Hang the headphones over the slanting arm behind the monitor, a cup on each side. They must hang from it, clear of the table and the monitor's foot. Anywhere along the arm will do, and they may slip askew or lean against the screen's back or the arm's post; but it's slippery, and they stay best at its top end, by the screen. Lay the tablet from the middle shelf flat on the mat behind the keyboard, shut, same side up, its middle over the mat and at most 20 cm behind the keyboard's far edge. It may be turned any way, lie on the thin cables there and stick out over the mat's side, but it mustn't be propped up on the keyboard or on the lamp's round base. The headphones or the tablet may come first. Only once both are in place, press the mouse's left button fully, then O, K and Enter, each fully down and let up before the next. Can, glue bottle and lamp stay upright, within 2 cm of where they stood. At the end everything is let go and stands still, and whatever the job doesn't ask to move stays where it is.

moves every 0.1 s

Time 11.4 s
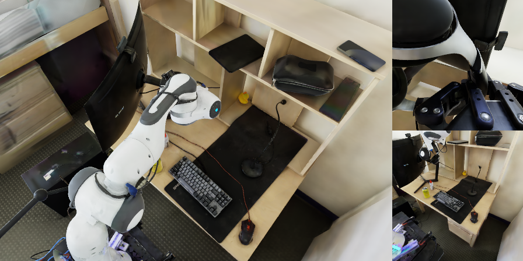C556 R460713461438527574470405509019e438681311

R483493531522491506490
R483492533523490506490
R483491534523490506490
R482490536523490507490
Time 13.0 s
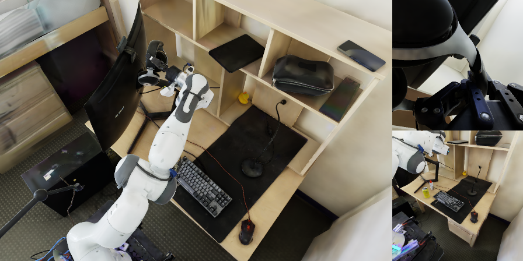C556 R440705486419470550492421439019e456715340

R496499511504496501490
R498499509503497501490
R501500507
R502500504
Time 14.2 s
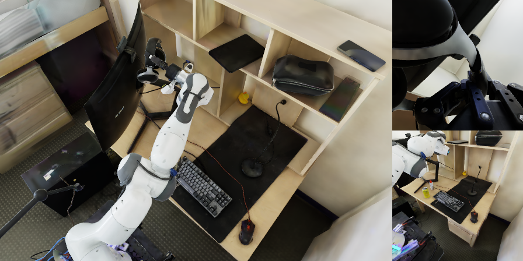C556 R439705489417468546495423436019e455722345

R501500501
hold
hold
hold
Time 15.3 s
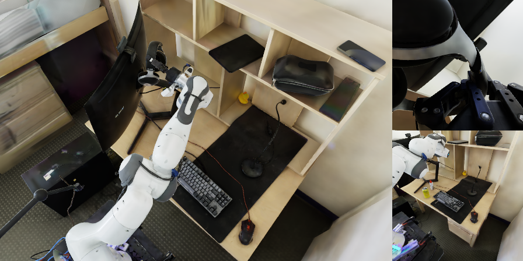C556 R440712489418467547494423436019e456724345

R499538498503501501490
R499538498503501500490
R497539496503500500490
R495541496504500499490
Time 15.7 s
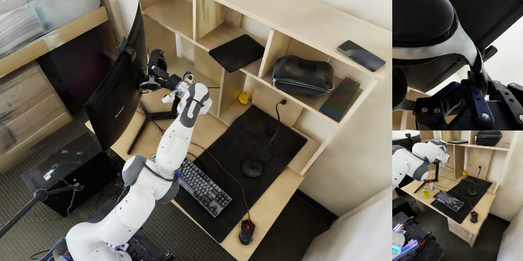C556 R440723490419467548494423436019e458727345

R493543496504500499490
R490544496504500499490
R487545495
R482542495
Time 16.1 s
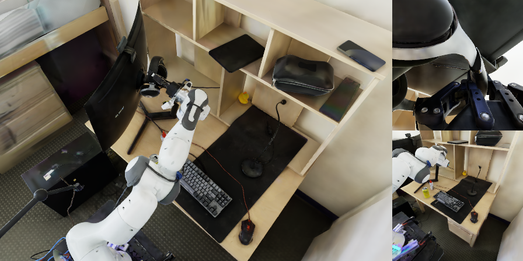C556 R437736490419466548494424436019e459731346

R479538495
R476531495
R473525496
R473521497
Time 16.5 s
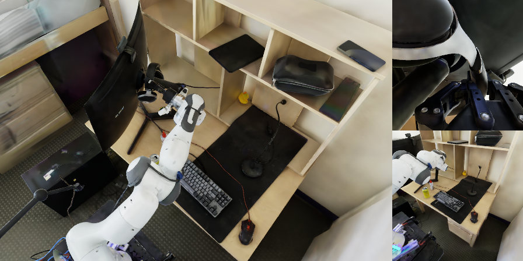C556 R432746489419466547494424435019e459733346

R474517498
R478514498
R482514498
R486514499
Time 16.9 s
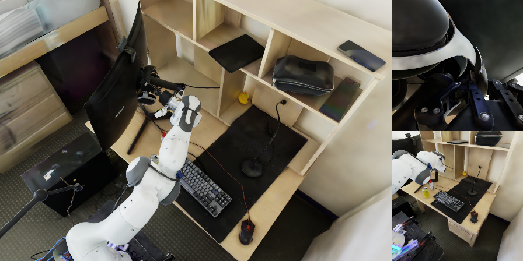C556 R427750489418466547494424435019e459733346

R490513499
R491511499
R492511499
R493512499
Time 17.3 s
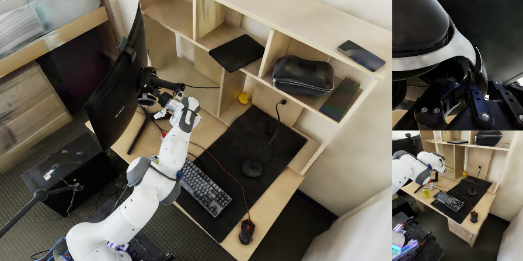C556 R426752489418466547494424435019e459734347

R493513499
R494513499
R494510499
R495507499
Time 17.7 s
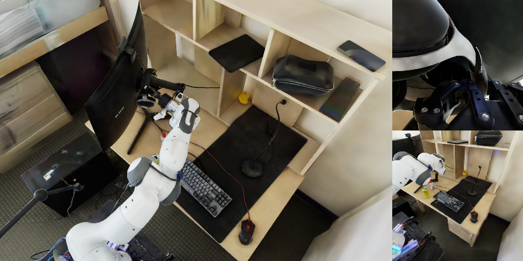C556 R426755489419466547494424435019e459735347

R495505499
R495503499
R495503499
R495503499
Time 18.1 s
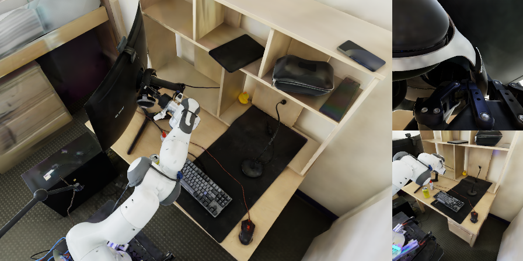C556 R426755489419466547494424435019e459735347

R495503499
R496503499
R496503499
R497502499
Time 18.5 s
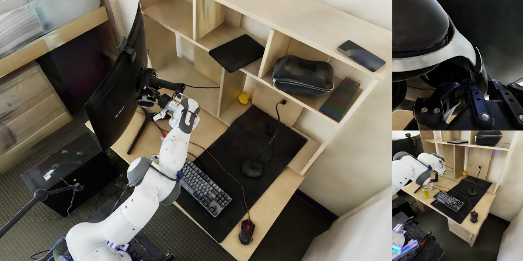C556 R425755489419466547493426433019e459735347

R498502499
R498502500499499501521
R498502500499499501521
R498502500499499500521
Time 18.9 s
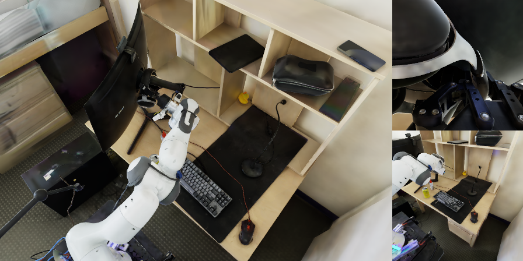C556 R423756488418466546494426433031e459735347

R501501501499500500513
R506499500
R508498500
R508498500
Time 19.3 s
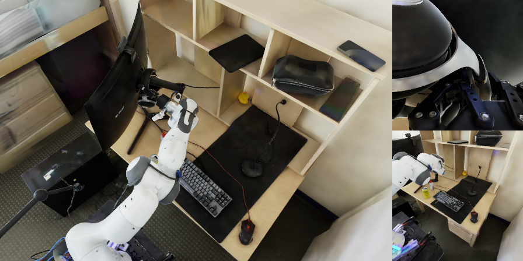C556 R423756489418466546494426433039e458736348

R506498500
R504498500
hold
hold
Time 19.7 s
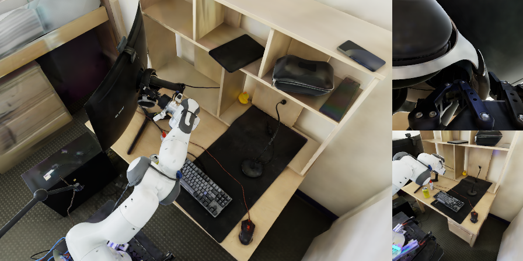C556 R425756489419466547493426433039e459736347

R498499500
R498499500
R498499500
R498499500
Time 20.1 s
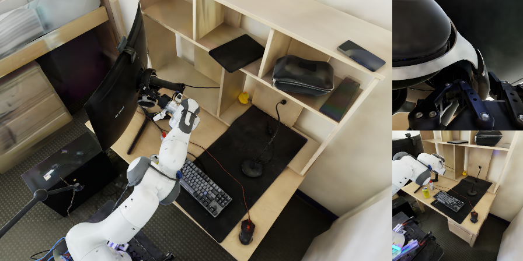C556 R425756489419466547493425434039e459736347

hold
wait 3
R511506493
R522511486
R533515480
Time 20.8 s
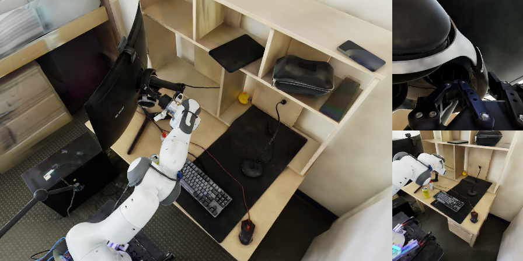C556 R427756488419466547493425434039e460736346

R539518474
R541509472498503502500
R540500471496506504500
R535492472495508505500
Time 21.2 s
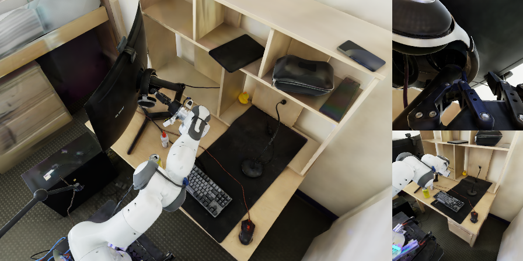C556 R441759482421465551492424436039e466734341

R539477471493513507500
R543468470491518507500
R543469473489520506500
R539475475489520505500
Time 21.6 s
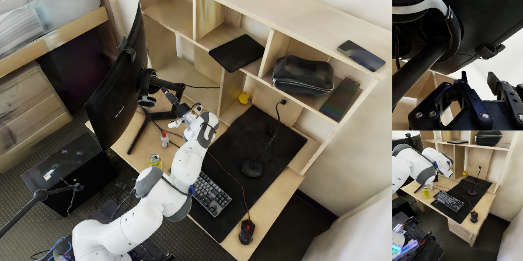C556 R457748476434462565491419443039e471723329

R530483480489517503500
R528488485489517504506
R530489490490518504506
R528490493491516504500
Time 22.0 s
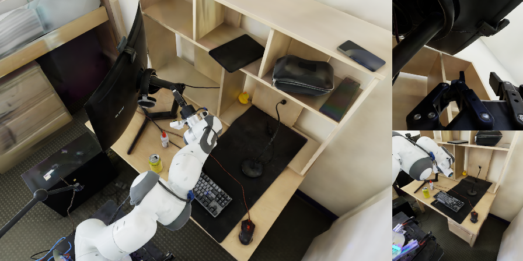C556 R469743473448465578488413453045e470711320

R531489493491517504500
R535487494490517505500
R531488494491516504500
R533486494491516505506
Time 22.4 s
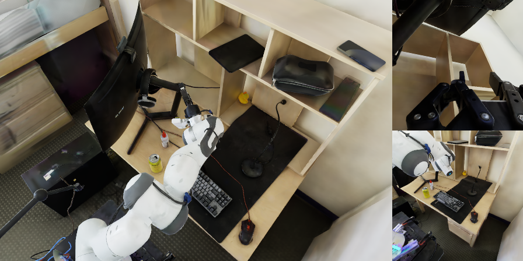C556 R480738473464469588486408462046e468704315

R536485494490517506506
R532487494491515505505
R534485494490515506500
R536484494490516507500
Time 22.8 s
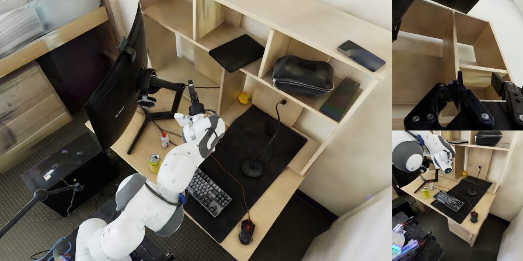C556 R491734472480475595486405472051e464699313

R533486494491515507500
R535484494491515507506
R538483495490516507506
R536483496491515507505
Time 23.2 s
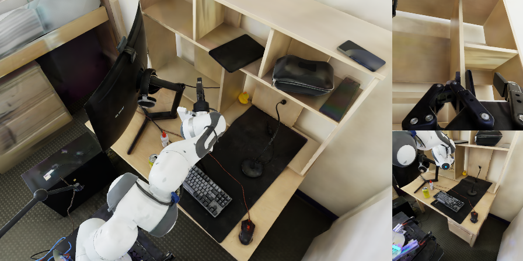C556 R503730471497483599489402483058e460694311

R538481497492516507500
R537482499492515508500
R535484500492514507500
R525489502495510505500
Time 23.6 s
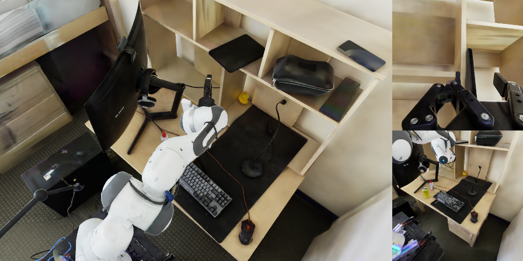C556 R513724470512491599493401492058e457692312

R522491502496509505506
R520494502496508505506
R520495501496508505505
R518495501496508504500
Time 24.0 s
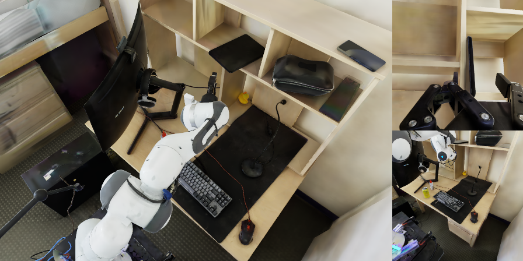C556 R519722470520495598496400496064e456692313

R516496502497507504500
R513497502497506503500
R512498502497505502500
R512498502497505502500
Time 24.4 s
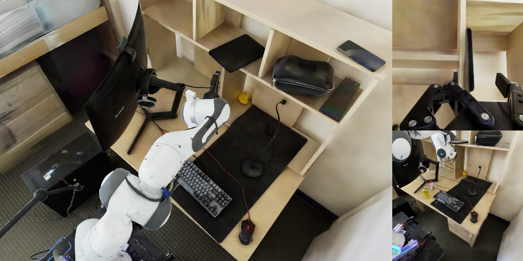C556 R522720470524498597498400498064e455692315

R512499502497505502500
R510500502498504502500
R507502502498503502500
R505503503
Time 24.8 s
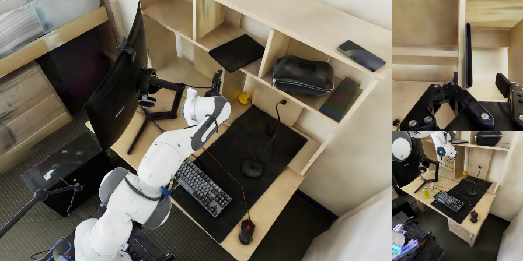C556 R524719469527499596499400500064e455692316

R504504503
R503504503
R503505503
R503504503
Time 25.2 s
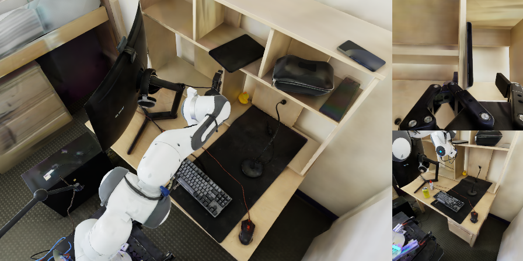C556 R524719469528501596500400501064e455692316

R502503503
R502502502
R502502501
hold
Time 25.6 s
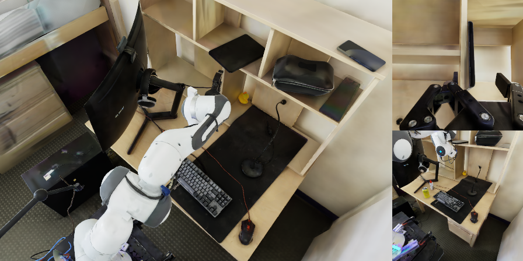C556 R525720470528501596501400501064e455693317

hold
hold
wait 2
R502499514500499498495
R506499529501499498495
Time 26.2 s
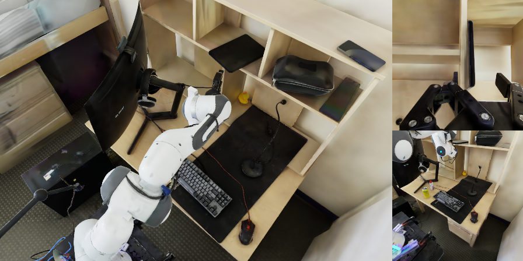C556 R525720471528501596501400501061e456694318

R506500532500498498495
R509503537500498499495
R512503535500499500495
R514501529501500501495
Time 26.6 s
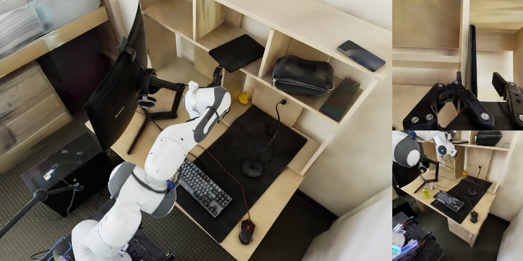C556 R526720481526501596498400501054e457701326

R514500525501501501494
R512499522501501501495
R511498519
R510497516
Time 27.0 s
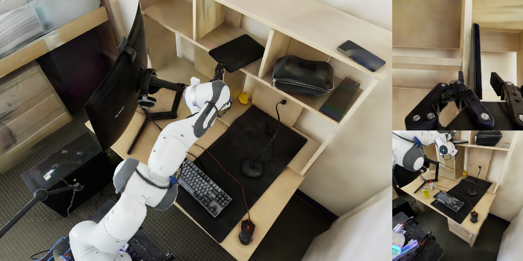C556 R527721487527501596497400501048e458708333

R509497513
R508497509
R507497508
R507497509
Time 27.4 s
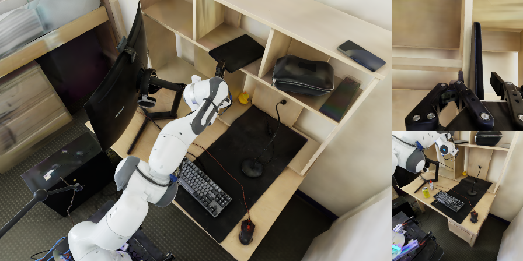C556 R529721490527501596498400501048e457712337

R507498510
R505498508
R504498506
R504498503
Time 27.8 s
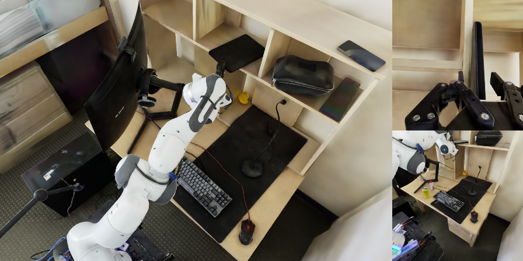C556 R529721492527500596498400501048e456714340

R504497501501500501460
R504497500501500501460
R503498500501499501460
R502499501501499501463
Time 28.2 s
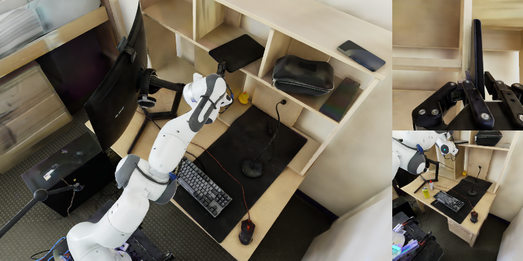C556 R530720492527500596498400501023e456715340

R500499501501499501472
R499499501501499501482
R499499501501499501484
R499499501501499501484
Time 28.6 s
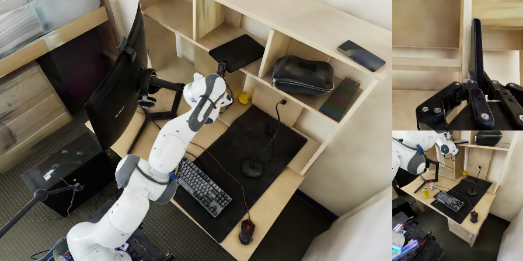C556 R530720492527500596499400501015e456715340

R499499501501499500484
hold
hold
hold
